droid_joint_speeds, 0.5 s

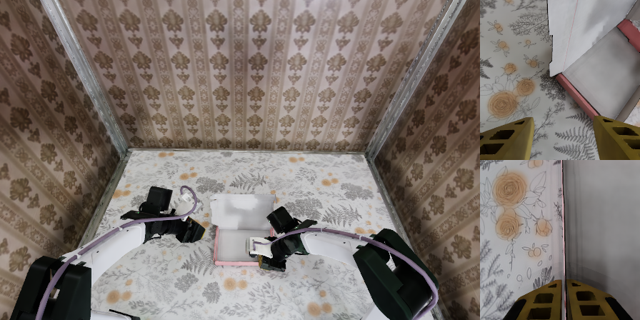R joints 36 99 50 -25 -26 -51, 224 -55 26, -6 50 -86, 100 1 -7, 1. L joints -12 82 46 -22 29 16, 308 158 99, 33 -58 -75, -64 -72 27, 46. Camera -81 7 856, 67 2 -74, 3 -100 0

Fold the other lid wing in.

[0.00, 0.00, 0.00, 0.00, 0.01, 0.00, 1.00, 0.22, 0.54, 0.53, -0.51, 0.57, 0.91, 0.50]
